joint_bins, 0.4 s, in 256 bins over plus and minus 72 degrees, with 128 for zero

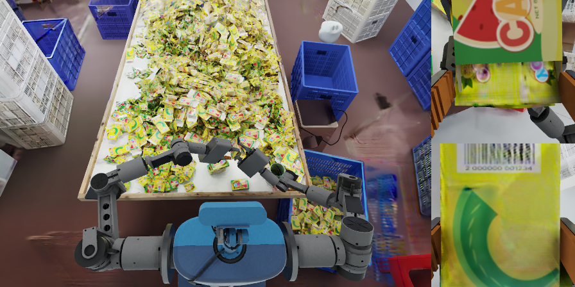R joints -42 66 -59 51 -57 131, 491 -72 232, 54 75 39, -21 57 -79, 55. L joints -3 76 -80 -106 38 -76, 444 -49 258, 19 -79 -58, 18 -55 81, 57. Camera -123 40 1238, 54 -1 -84, -1 -100 0

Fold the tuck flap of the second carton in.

128 128 128 128 128 128 196 123 120 121 124 130 129 206
